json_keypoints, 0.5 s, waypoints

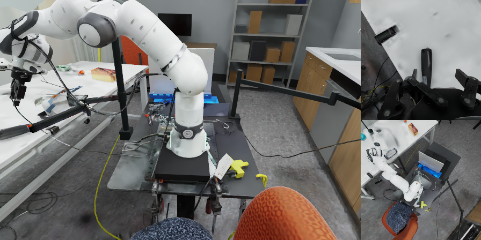R 806 -109 162, 38 32 -87, 71 -71 5, 88. Camera 2 737 563, 4 -87 -48, -100 -5 1
{"arm": {"points": [761.0, -147.0, 266.1, 768.2, -70.5, 159.3, 844.5, -146.6, 164.4]}}

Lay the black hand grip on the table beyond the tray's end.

{"arm": {"points": [754.2, -143.8, 261.3, 759.5, -67.4, 154.4, 835.8, -143.7, 158.1]}}
